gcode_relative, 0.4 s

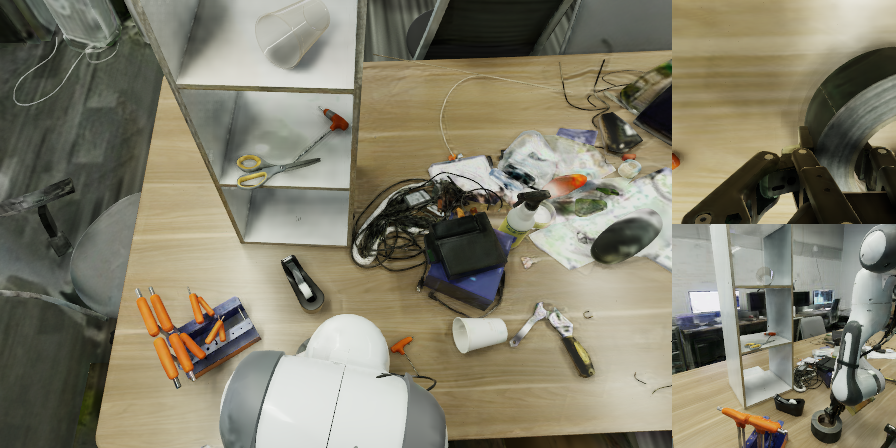R 428 -78 33, 14 1 -99, -1 100 1, 31. Camera 225 -68 1155, 46 1 -89, 1 -100 0

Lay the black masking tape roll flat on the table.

G91 G1 X-0.3 Y0.1 Z-0.1 A-0.2 B0.4 C0.0 S59.8
